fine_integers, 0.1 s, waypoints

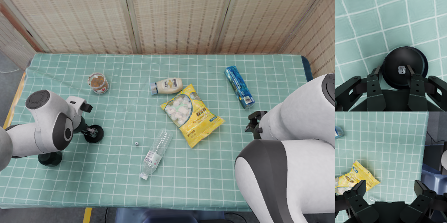R 330 -248 310, 1 0 -100, -100 2 -1, 85. L 479 317 23, -2 -6 -100, -34 -94 6, 41. Camera 224 -23 860, 37 0 -93, -5 -100 -2
33019,-24842,30965,-21924,22353,-161,8496,47884,31701,2349,30293,-5399,-133,4144

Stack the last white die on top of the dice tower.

33021,-24840,30967,-21925,22352,-162,8497,47788,31715,3045,30258,-5508,-268,4161
